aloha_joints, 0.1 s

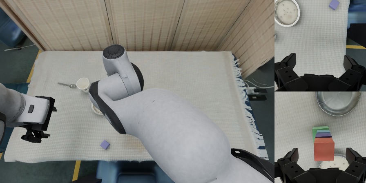R joints 13 19 15 -115 -6 133 86, 535 24 161, 0 0 -100, -99 17 0, 85. L joints 1 -41 0 -153 0 113 45, 332 256 318, 2 -1 -100, -100 -2 -2, 85. Camera 240 -74 858, 40 3 -91, 7 -100 0
[0.018, -0.724, 0.007, -2.673, -0.007, 1.965, 0.785, 1.00, 0.231, 0.332, 0.257, -2.003, -0.111, 2.322, 1.506, 1.00]

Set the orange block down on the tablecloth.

[0.018, -0.724, 0.007, -2.673, -0.007, 1.965, 0.785, 1.00, 0.232, 0.342, 0.254, -2.024, -0.116, 2.351, 1.514, 1.00]
